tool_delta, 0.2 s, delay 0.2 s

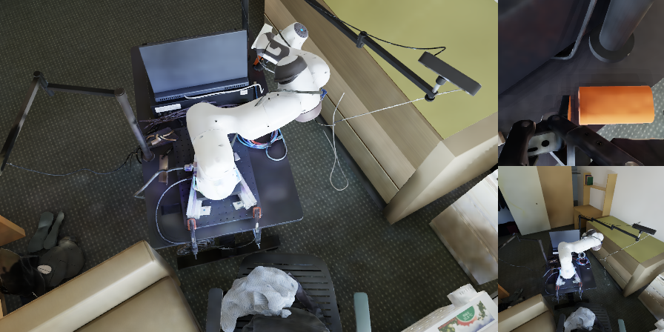R 47 1480 1283, -46 85 27, 43 -5 90, 88. Camera 1473, 0 90 45, 100 0 0

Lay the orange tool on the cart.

R499498499500500500500
